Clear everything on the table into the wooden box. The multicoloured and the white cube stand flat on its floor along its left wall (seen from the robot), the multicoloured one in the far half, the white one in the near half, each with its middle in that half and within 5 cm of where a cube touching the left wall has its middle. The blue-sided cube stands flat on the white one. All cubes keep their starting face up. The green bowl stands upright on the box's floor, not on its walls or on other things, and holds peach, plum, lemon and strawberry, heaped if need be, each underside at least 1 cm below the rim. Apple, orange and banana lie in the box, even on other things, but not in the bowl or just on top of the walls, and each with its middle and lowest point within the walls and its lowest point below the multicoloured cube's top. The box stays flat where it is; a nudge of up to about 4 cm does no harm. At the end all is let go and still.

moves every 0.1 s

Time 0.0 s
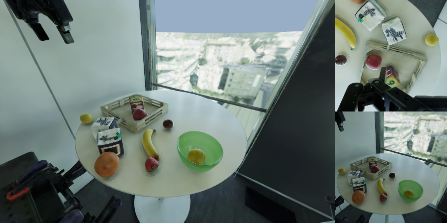C529 R425502341502597523405495529088e374432216

R504510510500501500500
R508520520499502500500
R508521521
R510526527498505501500
R512527532498508501500
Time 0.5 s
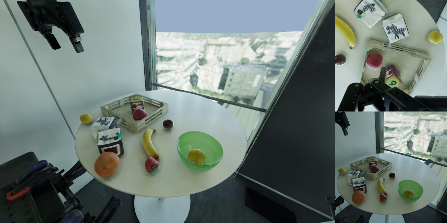C529 R427508347503597523405495532088e377429222

R514528537497510501500
R512522531497508501500
R515522533496509501500
R518522535496511500500
R520524538496513500500
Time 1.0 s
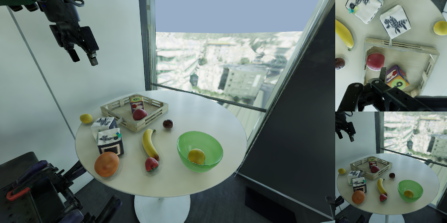C529 R430518358503598520409495542088e382424236

R518520532497511500500
R518522533496512500500
R520523535496513500500
R521525539495515500500
R518520533496512501500
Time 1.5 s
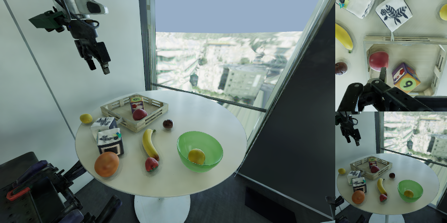C529 R435527368505599515417496555088e389422253

R519522535496513501500
R520524536496514501500
R521526540496516501500
R518522534497513501500
R518523535497513501500
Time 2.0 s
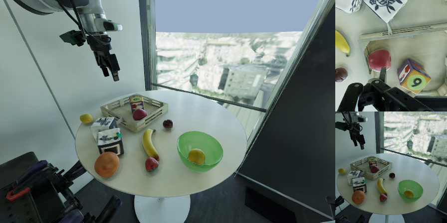C529 R439536379505599510427497568088e397424269

R519524537496514502500
R520526540496515502500
R517522534497512502500
R517524534496512502500
R517525535496513502500
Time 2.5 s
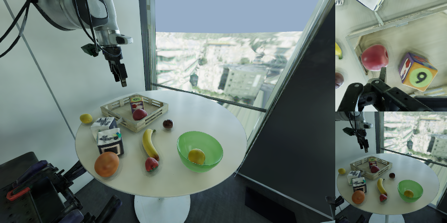C529 R444546391504600507438497578088e405429283

R518526537495514502500
R515521531496512502500
R516523532496511502500
R516525534496511502500
R517526535495512501500
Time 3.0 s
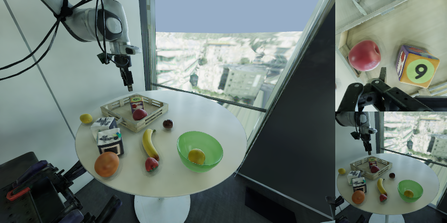C529 R448555401502600505450497587088e411437295

R515522530495510501500
R514521528496508501500
R512518524496506500500
R512515521497506500500
R510512518497505500500
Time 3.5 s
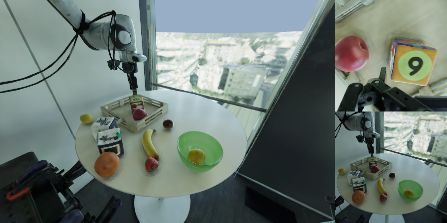C529 R452563410500600503458498591088e415446305

R509509514497504500500
R507507511497504500500
R506506509497503500500
R506506508497503500500
R505506507497503500500
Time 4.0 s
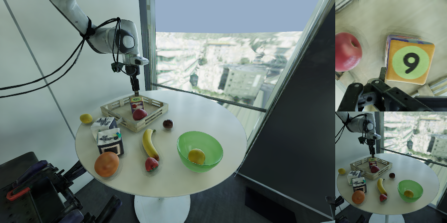C529 R453566414499600502460498592088e417451309

R505506507498503500500
R505505506498502500500
R504503504
R503500503
R503499502
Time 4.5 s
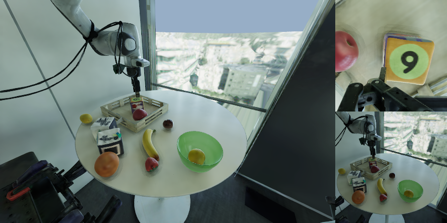C529 R454568415499600502461498592088e417453310

R502498501
R502498501
R502498501
hold
hold
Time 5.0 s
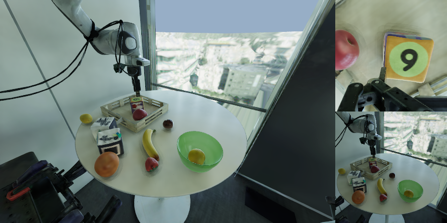C529 R455568415500600500462500593088e417453311

hold
hold
hold
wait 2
R501503498500503500500
R502507496500506500500
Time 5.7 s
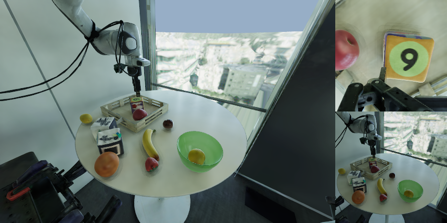C529 R455568415500600500464500593088e417454311

R502516496500505500500
R501522497500503500500
R499524499
R499523500
R499519500
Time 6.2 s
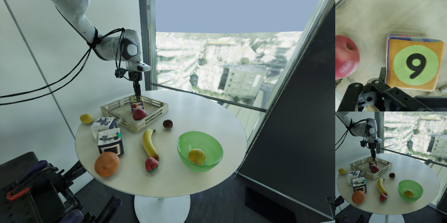C529 R455575414499600498467502594088e418457313

R499514500
R499509500
R499508499
R498508498
R498508498
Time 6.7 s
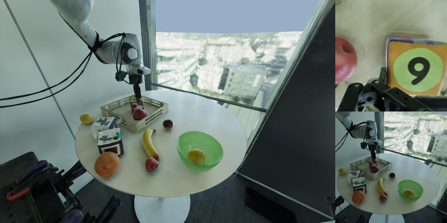C529 R455578414499600498467502594088e418458314

R498508497
R498508497
R498506497
R499504498
R499502499
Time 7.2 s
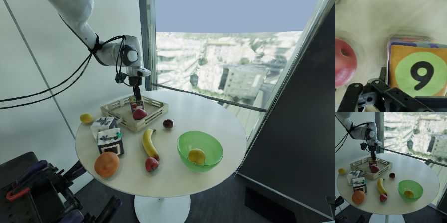C529 R455580413499600498467502594088e418459314

hold
hold
hold
R499501498502500499460
R498500498501500500460
R498498497500500500460
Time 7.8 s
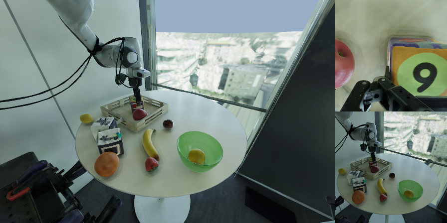C529 R455582413500600500467500594073e418458314

R499497497500500500460
R499497497500500500460
R499497498500500500460
R499498499500500500460
hold
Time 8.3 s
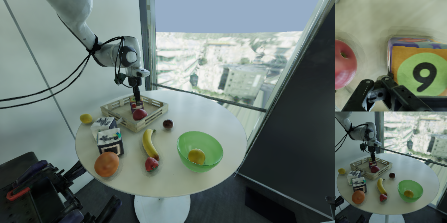C529 R455581413500600500467500594069e418457314

hold
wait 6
R499489498
R498478495500498500490
R493470503500491500490
R488466510499483500490
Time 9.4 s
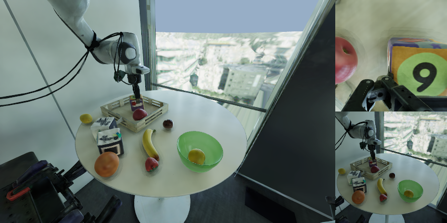C529 R454576414501600501464499593069e417456313

R485471519498477501490
R485479528498474501490
R489488535498473500490
R493495539498472500490
R494503542498472500490
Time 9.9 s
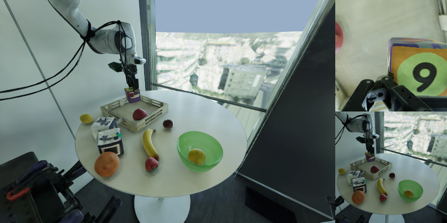C529 R447567423500600501438499579069e415457314

R494508544498472500490
R495515541499474499490
R496519537499478499490
R498520529499483499490
R502521519499488499490
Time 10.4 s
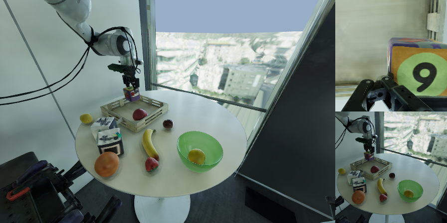C529 R442571434500600501420499560069e415467321

R506520511499493500490
R508518505499495500490
R508513504499497500490
R507511503499497499490
R507510502
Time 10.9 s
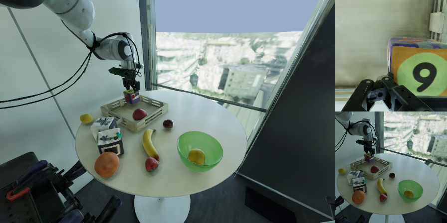C529 R441576434499600499419500558069e415471323

R507511501
R507510502
R507511501
R506511501
R506510501
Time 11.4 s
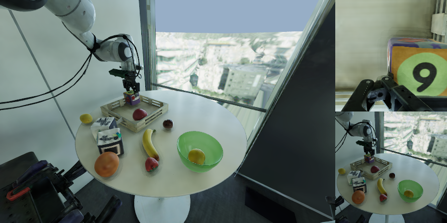C529 R441578434499600499419500558069e416471323

R507508501
R507506501
R507505502
R507504502
R507505502
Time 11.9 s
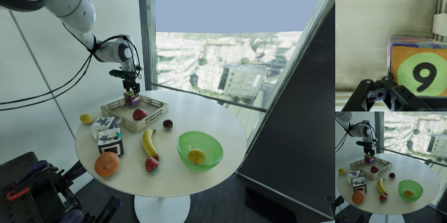C529 R441578434500600499418501557069e416472323

R506504502
R505503502
R503502502
R501500503
R500499503
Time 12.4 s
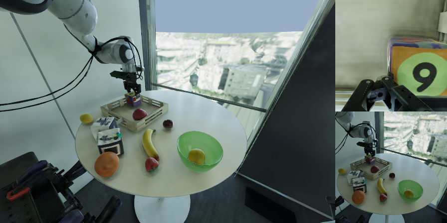C529 R443580434501600499417501556069e417472323

R499499502
hold
hold
hold
hold
hold
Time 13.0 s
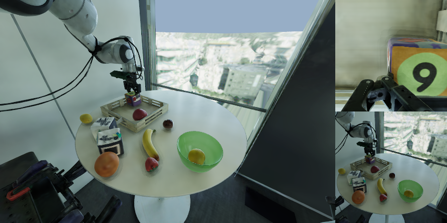C529 R443580434500600500417500556069e417473323

R500499499500500500520
R500499499500500500520
R500499499500500500520
R500499499500500500513
hold
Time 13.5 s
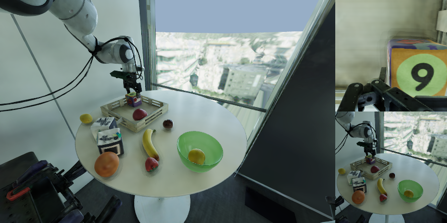C529 R443580434500600500417500556088e417473323

hold
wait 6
R499485496
R498470492
R505460475500497500500
R511456455499493501500
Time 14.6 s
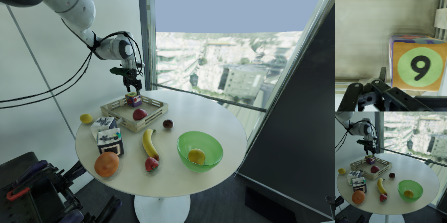C529 R444573434501600501416500555088e417468321

R516467443498490501500
R517479438498489502500
R516489439499489501500
R507497454500492501500
R505500456500491501500
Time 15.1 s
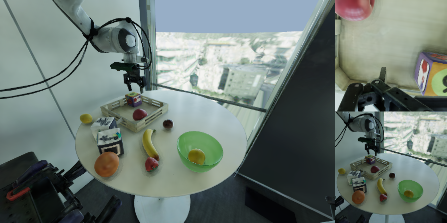C529 R453566416501600499410502544088e420454310

R505500456501490501500
R509500452501488502500
R507499460501491502500
R508498458501491502491
R508499458502490501491
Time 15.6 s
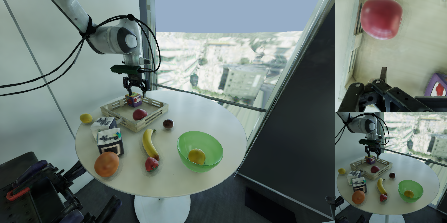C529 R458567403501600498405502531083e421447302

R509500454502488501493
R505499462502491501500
R506499460502490502492
R507500459502489502491
R509501455502488502491
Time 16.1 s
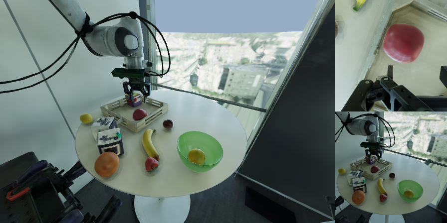C529 R463568388501600498401501516071e421441295

R507500464502491501500
R508500463502491501492
R508501461502489501492
R510502457502488501493
R507501465503491501500
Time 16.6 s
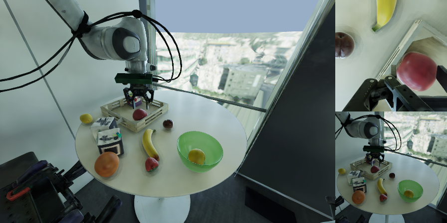C529 R468569376501600497400501503062e422438289

R508501464503491501494
R508501462503491501494
R510502458502490501495
R508501466502492500500
R509501465502493500500
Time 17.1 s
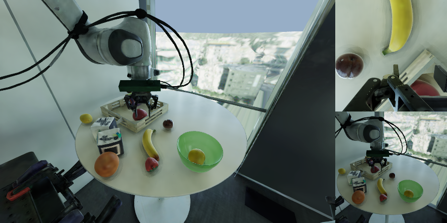C529 R474572361500600497401500489056e422435283

R510502463503492500500
R511503461503492500500
R510502467502494500500
R509502471502496500500
R507501476502497500500
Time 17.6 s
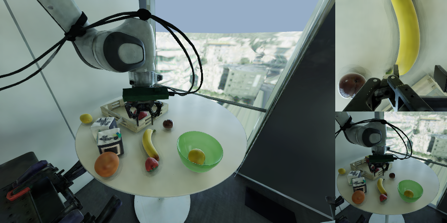C529 R478574349500600498402499479056e422433279

R506501479503497500500
R506501481503498500500
R505500484
R504500487502499499500
R504500490
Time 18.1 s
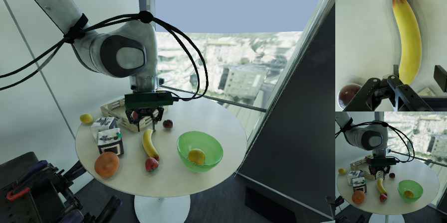C529 R480576343499600498403499475056e423433277

R503501491
R504501490
R505501489502500499500
R505500491
R504499494
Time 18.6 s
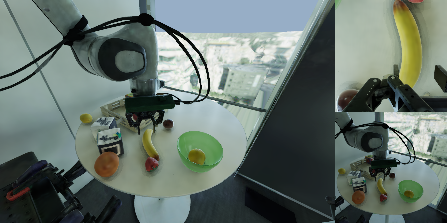C529 R481577340499600498403499474056e423433276

R502498497
R502498498
R501498498
R500498498
R500498499
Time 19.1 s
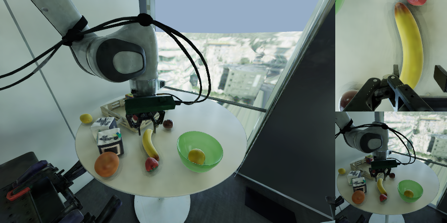C529 R482577339500600500403500474056e423432276

hold
hold
hold
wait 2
R500510500500498501500
R500520500500496501500
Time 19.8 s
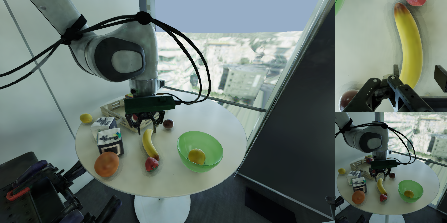C529 R481577339500600500404500474056e423432276

R500528500500496500500
R501533500500496500500
R501532500499496500500
R501528501499496500500
R502523502
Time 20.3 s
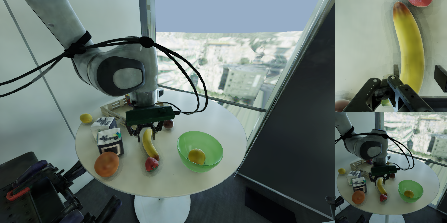C529 R480586338499600501404500470056e427435278

R502518503
R503514503
R503513503
R502514503
R502513503
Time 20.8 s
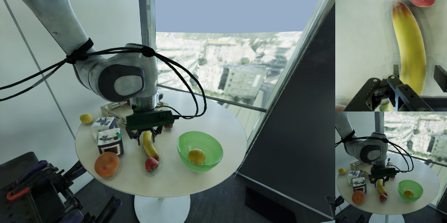C529 R480589337499600501405500470056e429437279

R502513503
R502512503
R502510503
R503509503
R503507504
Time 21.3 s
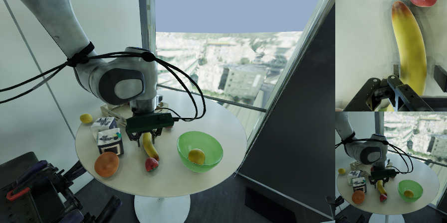C529 R480591337499600501405499469056e430438280

R503507504
R503506504
R503506504
R503506504499500499460
R502505504499501500460
R502503503499501500460
